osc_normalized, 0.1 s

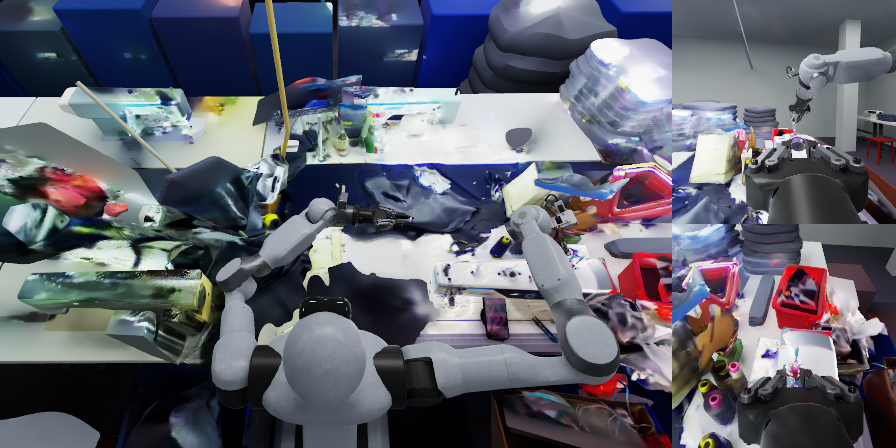R 384 -762 310, 4 -74 -67, -100 -9 4, 19. L 484 -265 345, -17 -98 7, -98 17 4, 19. Camera -144 -17 1298, 54 0 -84, -1 -100 0

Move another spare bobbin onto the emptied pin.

[0.000, 0.004, -0.003, 0.000, 0.000, 0.000, 0.78, 0.000, 0.000, 0.000, 0.000, 0.000, 0.000, 0.78]
